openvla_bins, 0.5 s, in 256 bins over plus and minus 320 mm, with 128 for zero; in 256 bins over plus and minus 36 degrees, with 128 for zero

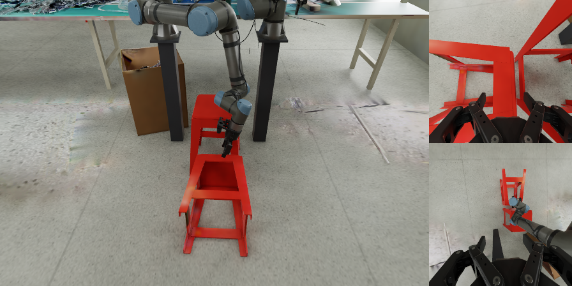R 302 -552 1171, -9 79 61, -99 -11 -1, 88. L 48 49 1507, -34 74 58, 6 -60 80, 88. Camera 553, -1 -76 -64

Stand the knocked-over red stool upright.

128 128 128 128 128 128 255 119 143 140 128 128 128 255
